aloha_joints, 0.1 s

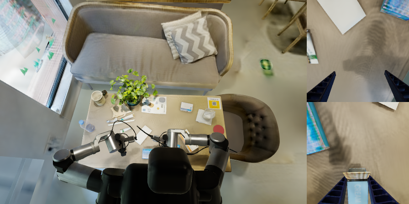R joints -60 -40 79 -111 -52 72 -78, 262 -52 47, 5 18 -98, 97 -25 0, 38. L joints -29 80 -54 -130 59 62 99, 230 250 92, 5 -16 -99, -95 -33 0, 95. Camera 69 32 1355, 38 1 -92, 3 -100 0
[-0.508, 1.400, -0.944, -2.273, 1.030, 1.079, 1.729, 0.92, -1.049, -0.702, 1.382, -1.941, -0.908, 1.249, -1.358, 0.37]

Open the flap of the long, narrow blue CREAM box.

[-0.508, 1.400, -0.944, -2.273, 1.030, 1.079, 1.729, 0.91, -0.945, -0.842, 1.363, -2.029, -0.837, 1.045, -1.406, 0.34]
